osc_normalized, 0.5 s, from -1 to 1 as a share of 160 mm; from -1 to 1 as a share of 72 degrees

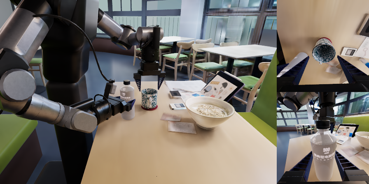R 225 -37 102, 58 82 0, 82 -58 0, 67. L 334 67 110, -2 -1 -100, 97 25 -2, 103. Camera 254 -821 468, 2 92 -39, 100 -3 0

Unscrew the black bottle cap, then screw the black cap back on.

[0.000, 0.000, 0.000, 0.000, 0.000, 0.000, 0.50, -0.286, -0.268, 0.468, -0.002, -0.006, -0.418, -1.00]
